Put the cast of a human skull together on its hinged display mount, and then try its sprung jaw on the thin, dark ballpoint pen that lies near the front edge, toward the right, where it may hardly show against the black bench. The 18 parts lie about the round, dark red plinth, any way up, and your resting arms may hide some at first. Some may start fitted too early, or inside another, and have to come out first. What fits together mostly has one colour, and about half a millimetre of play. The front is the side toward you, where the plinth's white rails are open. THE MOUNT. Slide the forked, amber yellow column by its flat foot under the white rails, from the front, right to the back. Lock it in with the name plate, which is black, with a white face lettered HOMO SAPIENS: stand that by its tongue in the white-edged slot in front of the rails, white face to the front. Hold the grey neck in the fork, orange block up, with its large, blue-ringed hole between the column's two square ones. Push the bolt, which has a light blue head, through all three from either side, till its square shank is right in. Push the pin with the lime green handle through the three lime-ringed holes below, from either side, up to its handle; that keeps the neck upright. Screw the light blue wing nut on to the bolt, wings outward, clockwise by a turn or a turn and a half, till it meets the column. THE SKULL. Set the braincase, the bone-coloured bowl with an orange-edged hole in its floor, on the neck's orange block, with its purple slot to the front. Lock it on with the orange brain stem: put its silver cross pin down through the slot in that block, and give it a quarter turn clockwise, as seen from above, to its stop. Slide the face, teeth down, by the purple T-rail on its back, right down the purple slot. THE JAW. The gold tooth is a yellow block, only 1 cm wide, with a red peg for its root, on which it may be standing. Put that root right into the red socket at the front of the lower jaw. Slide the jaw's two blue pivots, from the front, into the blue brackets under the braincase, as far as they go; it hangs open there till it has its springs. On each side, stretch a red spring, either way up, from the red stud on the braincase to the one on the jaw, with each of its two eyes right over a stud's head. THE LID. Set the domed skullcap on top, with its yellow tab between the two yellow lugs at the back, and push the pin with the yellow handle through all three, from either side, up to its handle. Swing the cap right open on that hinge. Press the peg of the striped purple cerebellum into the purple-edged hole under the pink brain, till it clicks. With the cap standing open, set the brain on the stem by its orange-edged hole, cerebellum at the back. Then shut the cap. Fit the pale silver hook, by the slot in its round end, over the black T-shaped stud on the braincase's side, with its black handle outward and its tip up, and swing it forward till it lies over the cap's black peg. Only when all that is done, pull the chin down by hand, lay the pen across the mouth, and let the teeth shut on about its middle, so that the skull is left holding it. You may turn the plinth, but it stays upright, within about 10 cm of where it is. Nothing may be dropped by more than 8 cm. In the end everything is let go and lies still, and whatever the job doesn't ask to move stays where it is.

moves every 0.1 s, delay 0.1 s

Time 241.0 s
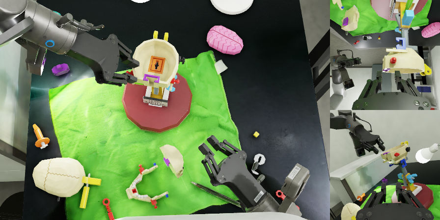C572 R521678289434483573566534567019e624641221 L488665317570571493507503600025e393599261

L492499497498492501500
L490501496497489501500
L487502494496488501500
L492501495497493501500
L493503496498494501500
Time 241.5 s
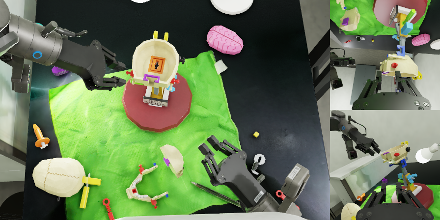C572 R521678289434483573566534567019e624641221 L482666316568573501490508599025e388599254

L492505497497491501500
L489508495496489501500
L493506495497492501500
L493506496497493501500
L493507496497491501500
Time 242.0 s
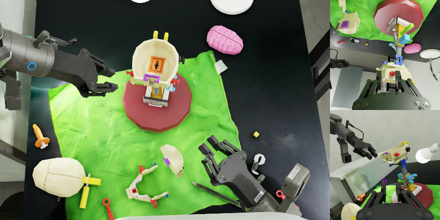C572 R521678289434483573566534567019e624641221 L477670314566575508474512596025e386600249

L491509496496490502500
L493507496496493501500
L493507497497492501500
L492509497497490501500
L491509495496491501500
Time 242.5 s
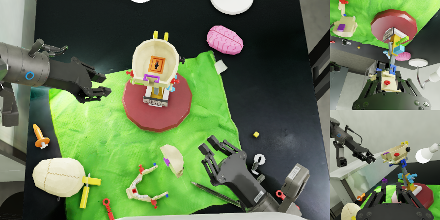C572 R521678289434483573566534567019e624641221 L473674314562578513460516590025e384601245

L493507496496493501500
L493506497497492501500
L492507496496490501500
L490508496496490501500
L493506497497493501500
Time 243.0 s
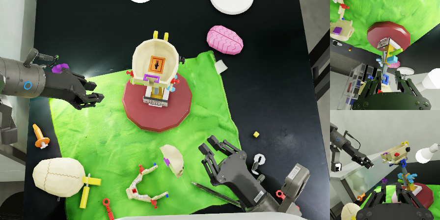C572 R521678289434483573566534567019e624641221 L468679312556581518444521580025e383602241

L493506497497492501500
L492506497496490501500
L490507496496489501500
L493504497498492501500e498506492
L493505497497492501500
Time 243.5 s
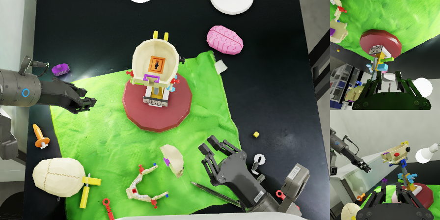C572 R521678289434483573566534567019e624641221 L463684311550584522430524568025e382603238

L492506497496491500500
L490508496496490501500
L493505497497492501500
L494505497497492501500
L491507497497491502500
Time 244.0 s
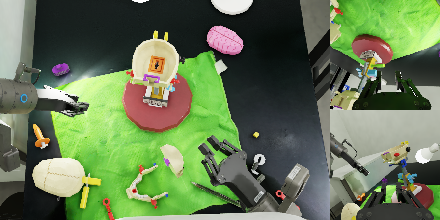C572 R521678289434483573566534567019e624641221 L459687309545586524421526556025e381604235

L490508497496490502500
L493506497497492501500
L493506497497492501500
L492507496497491501500
L490508497497490502500
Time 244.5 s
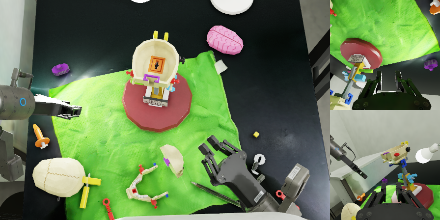C572 R521678289434483573566534567019e624641221 L454691308537589526411525539025e381605234

L493507497497492502500
L493507497497493501500
L493507497496491501500
L490508497496489502500
L492507499498492502500
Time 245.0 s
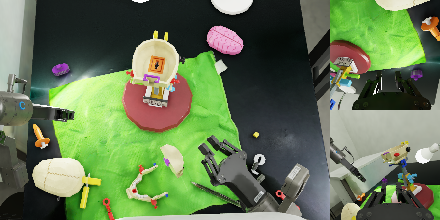C572 R521678289434483573566534567019e624641221 L449696306529592525405524522025e381605234

L493507498497492502500
L492508497496490502500
L490508497496490502500
L492506498497492501500
L493506499497492501500e500506499
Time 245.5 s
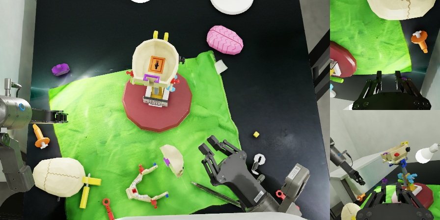C572 R521678289434483573566534567019e624641221 L444700305521595524402520506025e381606235

L491508498497490502500e501507500
L491508498496488502500
L494505499497492501500
L494504500498493501500
L491506499497490502500
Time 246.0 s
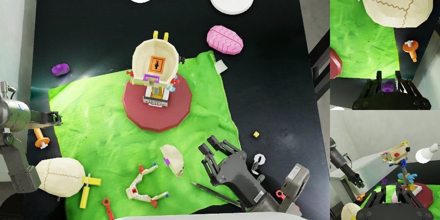C572 R521678289434483573566534567019e624641221 L439704303514597520402516488025e381608235

L491507498497490502500
L493506498498492501500
L494505498497493501500
L494505499497493502500
L494505500498493502500
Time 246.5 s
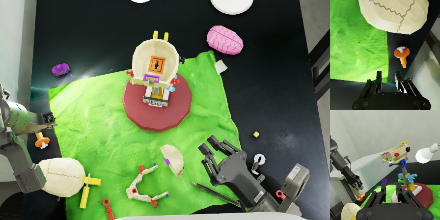C572 R521678289434483573566534567019e624641221 L435707302507598517405512472025e382609236

L495505499498494501500
L495504499498495501500
L496503500499495501500
L497502500499496501500
L497502500499497501500
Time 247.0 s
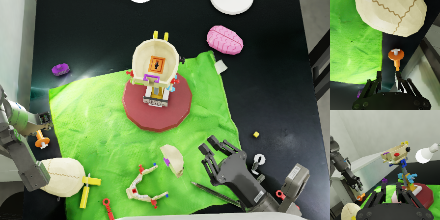C572 R521678289434483573566534567019e624641221 L432709301503599514407508463025e382609238

L497502500499497500500
L498503500499496500500
L497502500499496501500
L498502500499497501500
L498502500499497500500
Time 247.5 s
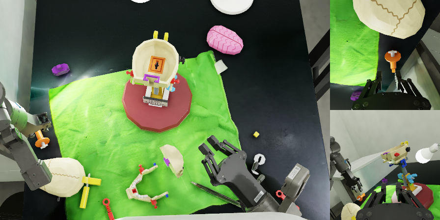C572 R521678289434483573566534567019e624641221 L430711300500599512409505458025e382610239

L498502500499497500500
L497502500499497501500
L498502501499497501500
L498502501499497500500
L498502500499497500500
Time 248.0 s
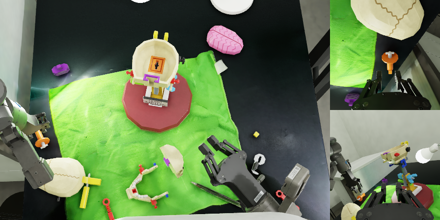C572 R521678289434483573566534567019e624641221 L429712300498600510411503454025e383610240

L498502500499496501500
L499501500
hold
hold
hold
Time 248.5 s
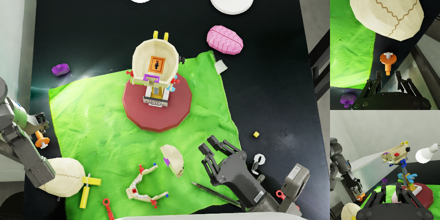C572 R521678289434483573566534567019e624641221 L428713299497600508413501451025e383611240

hold
L499503501
L499507501
L500506501
L501506500
L500506501
L500507500
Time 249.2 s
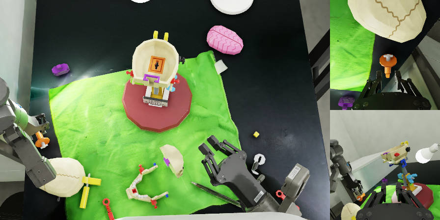C572 R521678289434483573566534567019e624641221 L428715300497600508413501450025e383611241

L500506501
L500505501
L500505501
L501505501
L501504501
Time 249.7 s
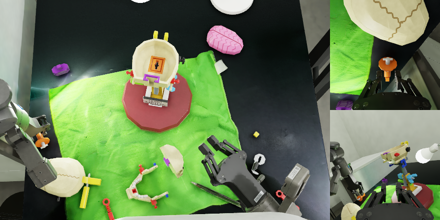C572 R521678289434483573566534567019e624641221 L428718300497600508413501450025e384612242

L501504501
L500504501
L500504501
L500503501
L501503501
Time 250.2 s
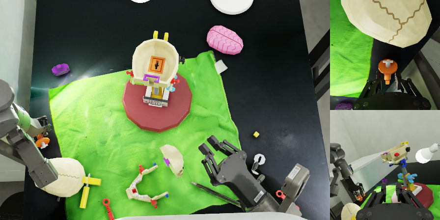C572 R521678289434483573566534567019e624641221 L427720300497600508413501450025e384613242

L501504501
L501504501
L500504501
L500504501
L500502501500500501475
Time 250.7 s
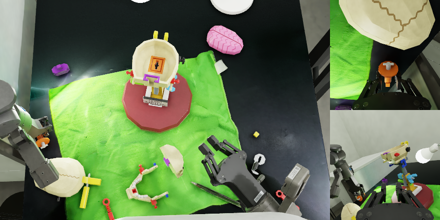C572 R521678289434483573566534567019e624641221 L427721300497600508413501450025e385614243

L501501501500500501475
L501500501500500500486
L500500500500500500489
L500500500500500500489
L500500500500500500489
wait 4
R498498501504499498500 L501494500
R495496502508498496500 L502488500500501499490
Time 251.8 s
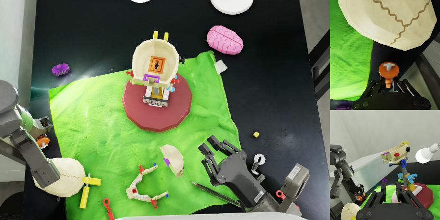C572 R520678289433483573565533568019e624641221 L427722300496600508414501450012e385614243

R495495505509498494500 L503484502
R497496505507499495500 L502487503501501498490
R497495504508499496500 L506487502502502496490
R495495504510498496500 L508487501503503494490
R495495505510498495500 L510485502503504494490
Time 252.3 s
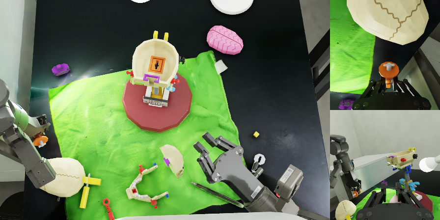C572 R518676290430479568565519573019e624642222 L428717300499600508413503451012e383612241

R497496505508499496500e497504495 L507488502502503496490
R497495505508499497500e497504495 L509489502503504494490
R496496504509498496500 L510488501503505493490
R496495504510498496500 L509487501503505493490
R497495504508498497500 L509489502503504494490
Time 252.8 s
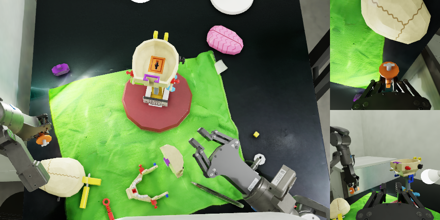C572 R515673291425474561563501578019e622644221 L433711299512599512410516459012e381609236

R497496505508498497500 L508489501503504494490
R496495504510498497500 L510487501503504493490
R495494505511498497500 L510486502503504493490
R497495505508499497500 L508489502502504495490
R497495505509498497500e496505499 L508489501503504495490
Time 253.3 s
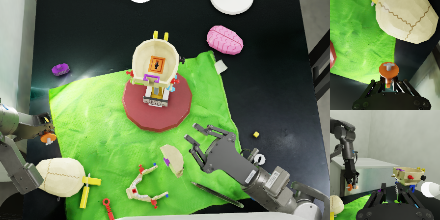C572 R513671293421470553559485579019e621646223 L438705299524596514410527465012e380607231

R496495504510498497500e494507499 L510488501503505493490
R496495504511498498500 L510487501503505493490
R497496503508498498500 L507489502503504495490
R497496505508498498500 L507489502503504494490
R496496504510498497500 L510488501503504493490
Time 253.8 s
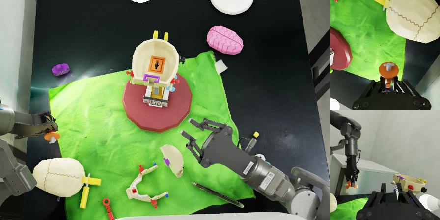C572 R511668294417466545555469578019e618649224 L442700299536592515412539474012e380606228

R496495505511498497500 L508487501503504493490
R497495504509498498500 L507490501502504495490
R497495504509498498500 L506490502502504495490
R496495504510497498500 L508488502503504494490
R496495505510497498500 L508487502503504493490
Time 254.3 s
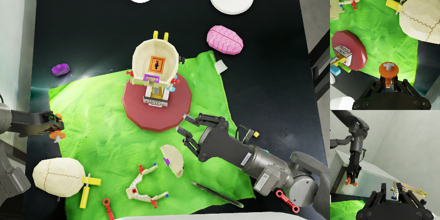C572 R508666295414463535549454574019e616651227 L447695299547587515415549482012e379605226

R497496505508498498500 L507489501502504495490
R496496504509498498500 L507490501502504495490
R495495503510497498500 L509488501503504494490
R496494505511497498500 L508487501503504493490
R497495504509498498500 L506490501502503495490
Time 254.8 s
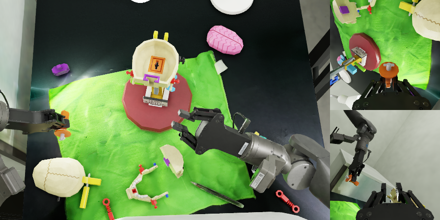C572 R506664296411462524543440567019e614653230 L452690298558580514420559490012e379605225

R497496505508498498500 L506490501502503495490
R496495504510497498500 L509488500502505494490
R496494505511497498500 L509488501502505494490
R497495504508498498500 L507490502502503495490
R496496504508498498500 L507490501502503495490
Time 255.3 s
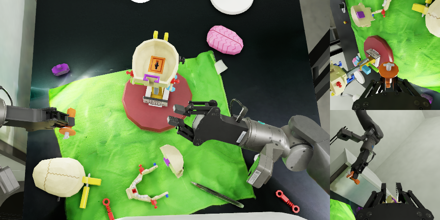C572 R504662297408462513538428559019e611655234 L456685298567573512426568496012e379605225

R495496503510497498500 L508488500502505494490
R496494505511496498500 L509487500502505494490
R497495505509497499500e498497515 L508490501502503495490
R497495505509498499500e498497516 L508490501502504495490
R496497503509496498500 L509489500502505494490
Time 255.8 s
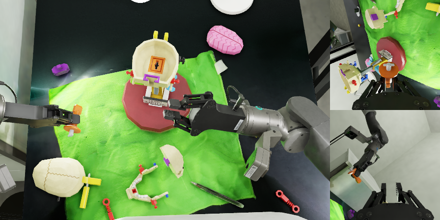C572 R502659299407464503533419549019e609656239 L459680298574567509433574503012e379605226

R496495504510496498500 L510488500502504494490
R496496504508497498500 L507491500501503495490
R497495504508498499500 L508490500501504495490
R496495504510497498500e499492519 L509489500501505494490
R496493505511496498500e501487525 L510487500502505494490
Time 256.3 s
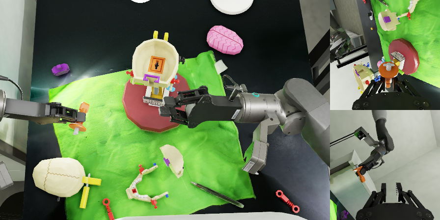C572 R500658300406468491527411536019e606655246 L464674297582558504442581509012e380606228

R497497504509496498500 L507491500502503495490
R497498503508497498500 L508490500501503495490
R496497503509496498500 L509489500501504494490
R496494503510496498500e499486523 L510487500502505494490
R496496503508497498500 L507491500502504496490
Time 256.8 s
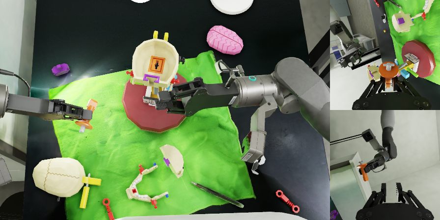C572 R498655301406474479522405522019e606650255 L468669297587549500452586515012e380607231

R497497503508497498500 L507490500502504495490
R496497503509496498500e496489518 L509489500501504494490
R496494505510495498500e496486521 L510488500501505494490
R497497504508496498500 L508490499501504495490
R496496504508497499500 L507490500502504495490
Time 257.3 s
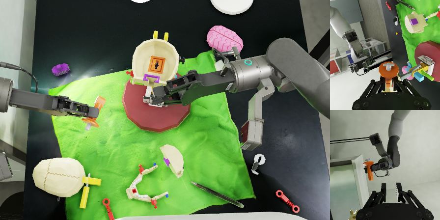C572 R496653302407481469517402509019e605645264 L472664296591540494462590520012e381608234

R496496503509496498500e497486516 L508489500502504494490
R496494504510496499500e498481519 L509488501502504494490
R497497503509497498500 L508491500501504495490
R497498503507497498500 L507491500501504496490
R497497503507497499500 L507492500501503496490
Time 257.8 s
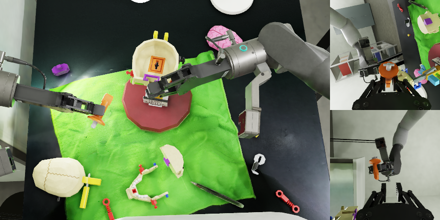C572 R494652304408489461514401495019e603639271 L476659296594531488472593524012e382609238

R497496503506497499500e499481514 L506492500501503496490
R498497503506498499500e501478515 L505493501502503497490
R499499502506498498500 L505493501501503497490
R500500502505498498500 L505493501501502497490
R499499502503499499500 L504494500501502498490
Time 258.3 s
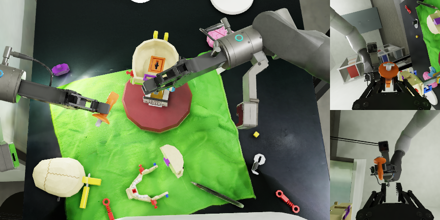C572 R492650304410495456512402485019e602633276 L479656295595526483479594526012e383610241

R499498502503499499500e500483509 L503495500501502498490
R499499502503499499500e500480511 L503495501501502498490
R500500502504498498500 L503495501501501498490
R500501502503499499500 L503495501501501498490
R499498502503499499500 L503495500501502498490e501494506
